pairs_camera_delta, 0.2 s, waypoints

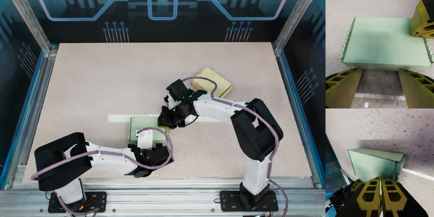R -7 68 1000, -57 43 70, 82 27 51, 0. L -66 148 986, -3 -25 97, 100 -2 2, 76. Camera 951, 0 -50 -86

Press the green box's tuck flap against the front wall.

R: position x=-1 y=+2 z=+3 rotation rx=-0.6 ry=+0.7 rz=-0.1 | L: position x=+0 y=-2 z=+2 rotation rx=+0.0 ry=-0.4 rz=+0.3 grip=+1
